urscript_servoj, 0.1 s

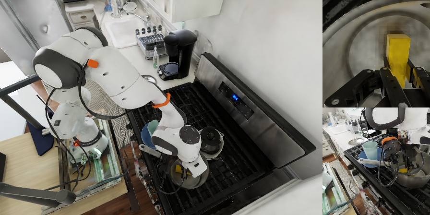R joints -26 13 -17 -135 7 152 -11, 387 -365 70, 5 -5 -100, 59 81 -1, 27. Camera 183 -535 867, 26 57 -78, 91 -41 0
servoj([-0.4507, 0.2192, -0.2953, -2.3550, 0.1254, 2.6488, -0.1958])
rq_move(177)

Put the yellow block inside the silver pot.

servoj([-0.4585, 0.2476, -0.2876, -2.3217, 0.1571, 2.6499, -0.2091])
rq_move(254)
